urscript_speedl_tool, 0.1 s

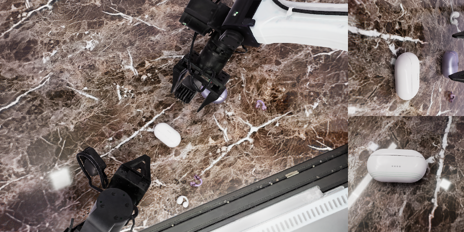R 27 702 175, -46 66 -59, -80 -3 60, 69. L -68 672 27, 35 63 69, 39 -77 50, 24. Camera 753, 0 98 19, 100 0 0

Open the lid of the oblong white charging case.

speedl(in_tool([-0.046, 0.032, -0.060, 0.07, -0.68, -0.25]), a=5) # right
rq_move(93) # right
speedl(in_tool([0.000, 0.000, 0.000, 0.00, 0.00, 0.00]), a=5) # left
rq_move(193) # left
